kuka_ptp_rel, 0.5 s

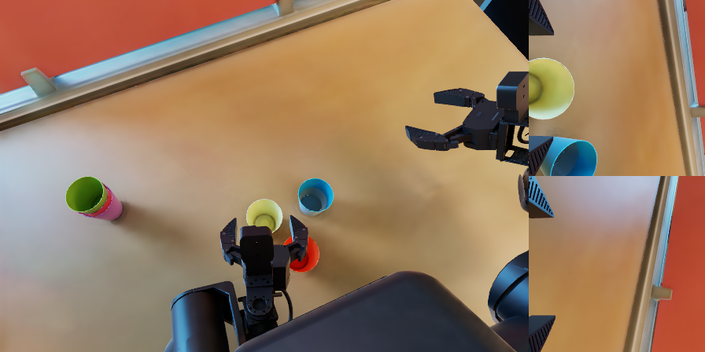R joints 28 -22 -49 -134 -10 51 61, 375 -442 139, 75 32 -58, 40 -92 1, 108. L joints -2 26 -49 -146 64 55 76, 300 -40 102, 72 -27 -64, -35 -94 0, 108. Camera 151 22 766, 33 -14 -93, -40 -92 0

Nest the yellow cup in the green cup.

L: PTP_REL {A1 0.64, A2 -0.43, A3 -0.27, A4 3.22, A5 -4.78, A6 -1.73, A7 -5.14}
L: GRIP(46.7)
